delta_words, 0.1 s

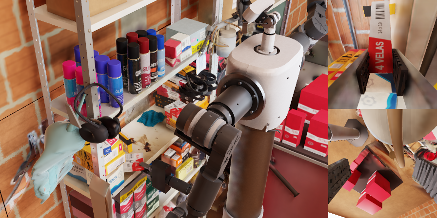R 385 876 1986, 2 100 -1, -8 1 100, 80. L -95 1323 1462, -81 1 58, 0 100 -1, 24. Camera 1360, 0 57 82, 100 0 0

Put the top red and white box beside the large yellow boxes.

L left 1 down 2 near 2 ccw 1 close 19
